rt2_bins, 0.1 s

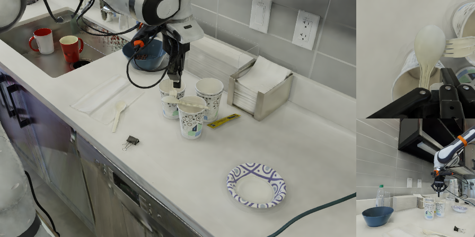R 539 14 168, 0 -1 -100, 84 55 0, 0. Camera -94 -645 782, 54 56 -63, 72 -70 -1

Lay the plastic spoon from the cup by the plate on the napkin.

0 128 128 128 128 128 128 165
